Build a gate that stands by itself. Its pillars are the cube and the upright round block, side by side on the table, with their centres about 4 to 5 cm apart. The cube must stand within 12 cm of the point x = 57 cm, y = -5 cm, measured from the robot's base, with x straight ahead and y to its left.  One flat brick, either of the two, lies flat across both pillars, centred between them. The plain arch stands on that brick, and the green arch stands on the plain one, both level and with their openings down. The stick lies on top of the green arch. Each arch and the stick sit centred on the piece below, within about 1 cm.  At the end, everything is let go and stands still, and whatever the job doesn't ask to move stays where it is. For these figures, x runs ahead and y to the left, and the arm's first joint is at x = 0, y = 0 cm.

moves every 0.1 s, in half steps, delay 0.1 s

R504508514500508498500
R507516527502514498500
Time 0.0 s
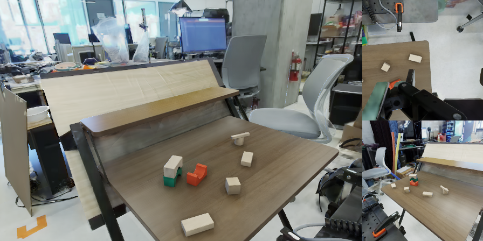C521 R520487327491596475421477443089e618410267

R520540568501536494489
R530562603503554492489
R542588638505572487480
R547604654504582485489
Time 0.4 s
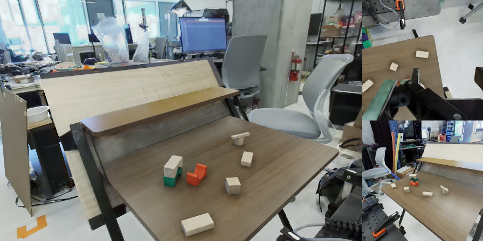C521 R523492336489597477412479457078e616411269

R548614660504588483480
R546618660504590483489
R544620658506590483480
R544620656506590483489
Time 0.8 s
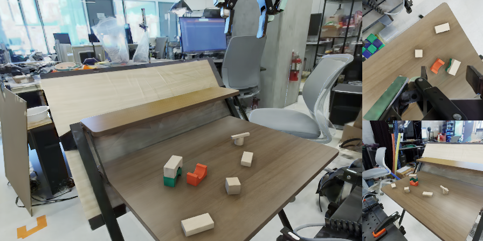C521 R530509359487598484401487499057e611412279

R541620654506590483480
R538622657504590483489
R536626657504592483488
R534630657504592483500
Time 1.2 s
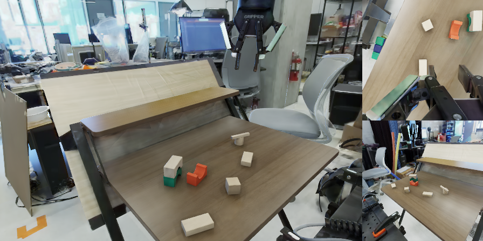C521 R537525378489599491408493537038e605416290

R533638655506592483500
R531644653506590481500
R528648642506584483500
R523650634506578483500
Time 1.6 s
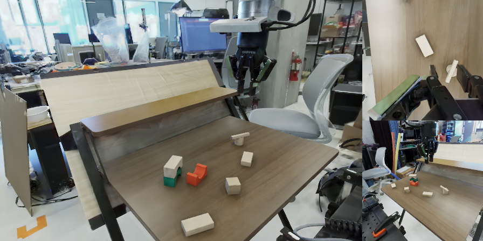C521 R545548401495600497438499579034e596427308

R516636611505554489500
R508620592503532494500
R501588566504516498500
R495560549502508500500
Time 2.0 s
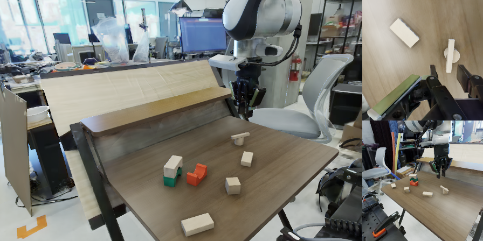C521 R549568415501600499460501592034e589441321

R494530533502506502500
R492510521502506502500
R494500515500506502500
R495498511
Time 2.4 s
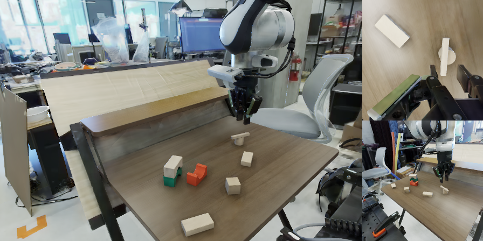C521 R549574419501600500461501592034e587447325

R497500508
R499502506
R500502504
hold
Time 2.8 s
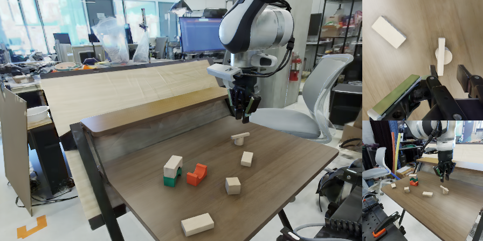C521 R548574420501600500463500593034e586448325

hold
hold
R500498496
R502498496
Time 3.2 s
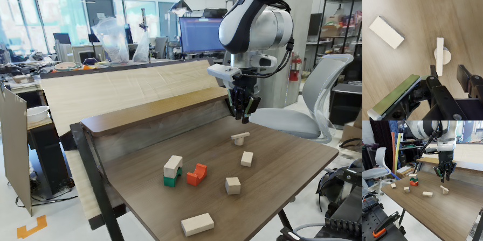C521 R548574421500600500464500593034e586448325

hold
hold
hold
hold
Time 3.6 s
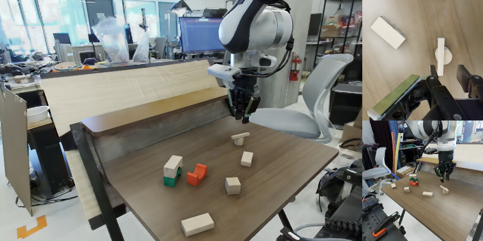C521 R548574420501600500464501593034e586449325

hold
R498512502
R496524504
R494548505
R495568507
R495572509
R493568513
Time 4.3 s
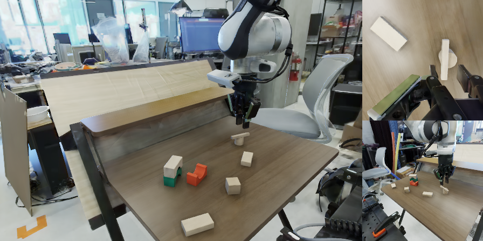C521 R549580419502600497464503593034e585451327

R491552513506498503500
R491536511506498503500
R491520511506498503500
R491510511507498505500
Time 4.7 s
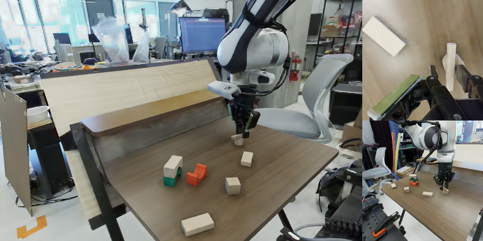C521 R549587419502600497464504593034e584456329

R491504511507498505500
R491504509507498505500
R491504509504498504492
R493504509504498504492
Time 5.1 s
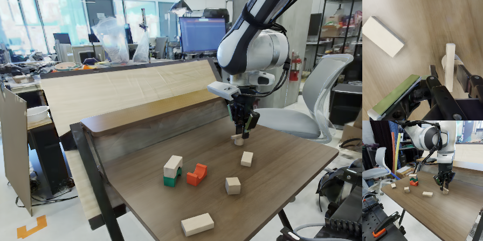C521 R549587419502600498464503593034e584456329

R494504505504498504485
R496504502502496504492
R498504500502498502475
R502502498500498500482
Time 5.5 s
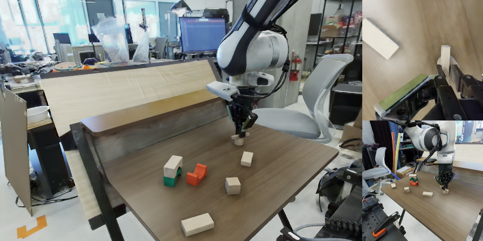C521 R548588421501600500464500593018e584456329

R505486487500496500484
R507472477500494500491
R483458454500472500491
R458444432498450500491
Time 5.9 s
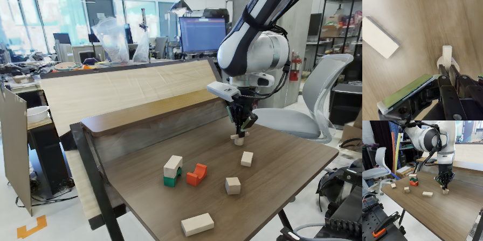C521 R548588420500600500461500592010e584456329

R434454411500426498491
R424470400502412496491
R431502403502412496491
R444526412501416494491
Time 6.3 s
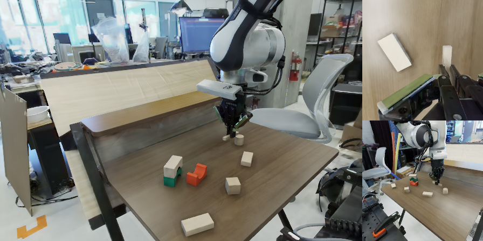C521 R536584410498600499432499573010e583450325

R469540437503434494491
R486548461504448496491
R500544484504466496491
R508538497504478496491
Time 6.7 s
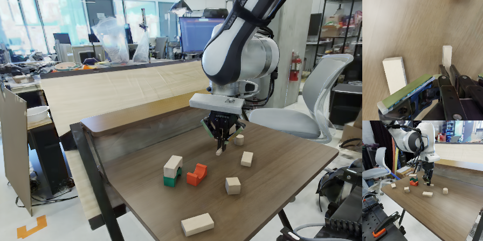C521 R528590399498600499412499547010e581450324

R510528503504488496491
R509518505502494496491
R507508507502496496491
R505502508
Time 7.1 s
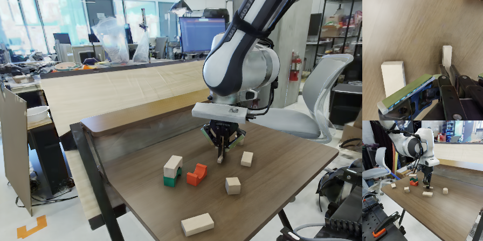C521 R529594398499600499409499542010e580453325

R503500510
R503500510
R503500510
R503500508
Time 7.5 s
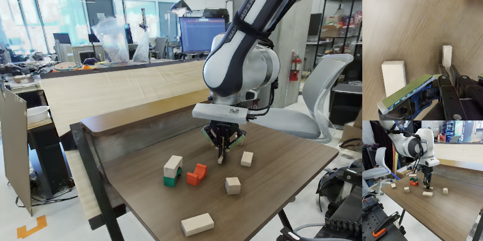C521 R529594398499600499409499541010e580453325

R503500506
R502500504
hold
hold
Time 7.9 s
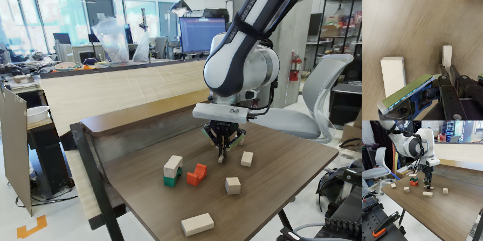C521 R529594399500600500408500539010e581453325

hold
hold
hold
R500504496
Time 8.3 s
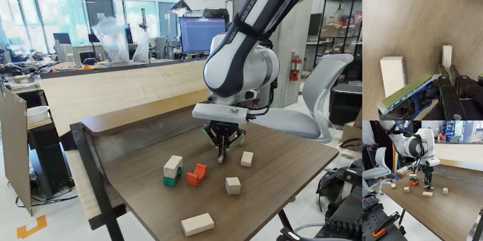C521 R529594399500600500408500540010e580453325

R502510496
R500510496500500498519
R500506498500500500519
R503488492500500500519
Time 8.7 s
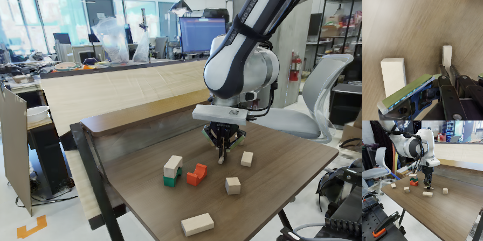C521 R530595399500600500409500541014e580454325

R508470485500500500511
R510440461500490500506
R511410436500482500505
R508402390500464500522
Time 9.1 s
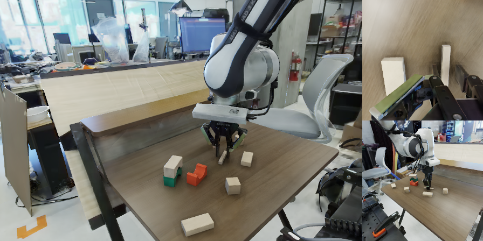C521 R529594399500600500408500540029e581453325

R508404354498448500517
R509428330498440498518
R514450321500438500509
R516476341502448502500
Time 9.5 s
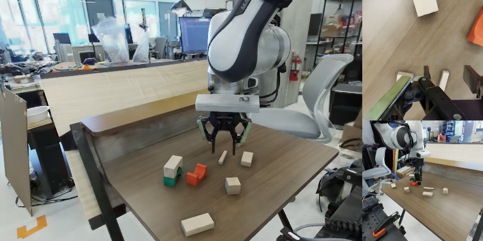C521 R527583382501600499402501518052e584440316

R519494365502458502500
R520506409504470504500
R518512448504480504500
R517506474504488504500
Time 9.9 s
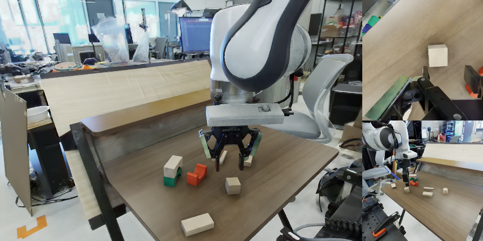C521 R527584363502600499400502499053e585434310

R513498489502492504500
R509492495502494504500
R508490499504494504500
R508490499504494504500
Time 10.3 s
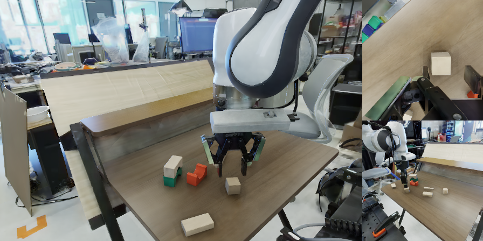C521 R528585361502600499400502497053e585434310

R508490499504494504500
R510490497
R508490495
R506492495
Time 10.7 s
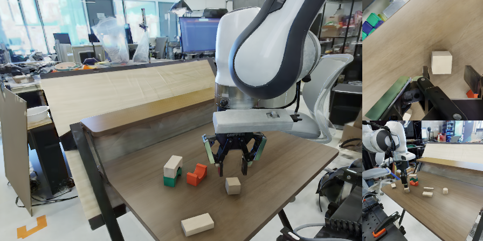C521 R529585361501600500400501495053e585433309

R502494496
hold
hold
R498504502
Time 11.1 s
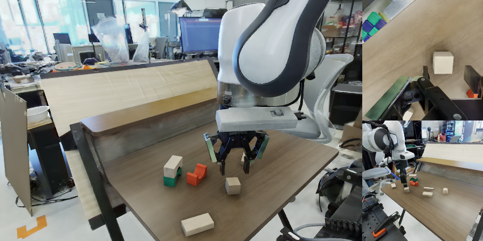C521 R529583361500600501400500494053e586432308

R498504502
R498504502
R496504500
R496504500
R496504500
R496504500
R494520503
R491536505498502500500
R491554507
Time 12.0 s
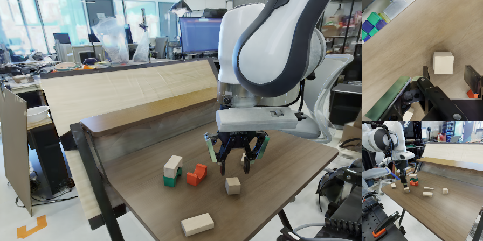C521 R529584361500600501400500495053e585432308

R491564509
R493558509
R495548507
R495530507
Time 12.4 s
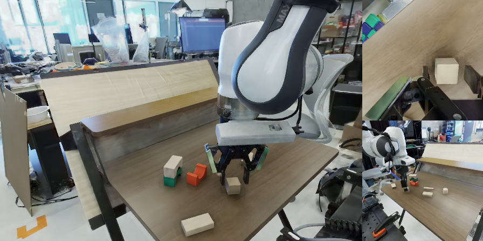C521 R530591360500600500400500495053e582436311

R493516507
R493506507502500500490
R493502509502500500490
R495502507500500500484
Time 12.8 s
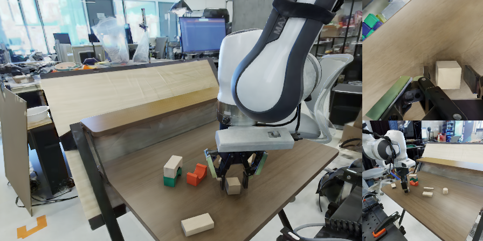C521 R529594360500600500400500495047e581438312

R498504504500502500493
R500504502500502500460
R502504500500502500464
R507488493500502500466
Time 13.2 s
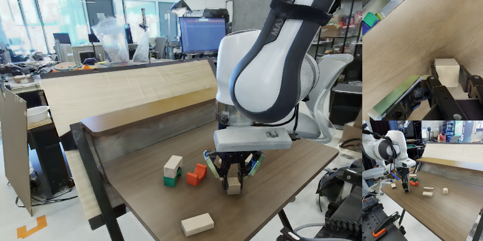C521 R529594361500600500400500495031e581439313

R515474488500504500471
R526452519500510500471
R536432550500518500471
R545426598498528500490
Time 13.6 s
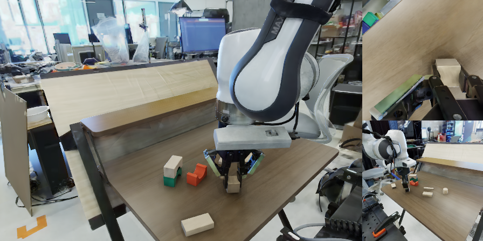C521 R529592363499600501400500497029e582438313

R547428634498536498490
R547446654496542498490
R542464660496544498490
R537490655494544499490
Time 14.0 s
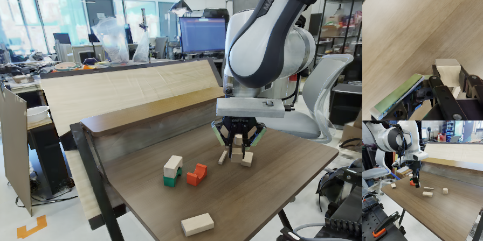C521 R536583384499600503401499516029e586437315

R531512650494542499490
R524532626492534499490
R518542607494526499490
R506550568494518499490
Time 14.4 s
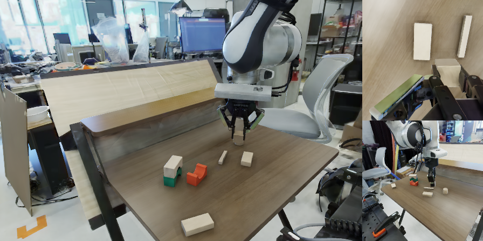C521 R542582404499600503406498533029e587443322

R498552536494512499490
R493546511494506499490
R494536501494504499490
R496522498494504501490
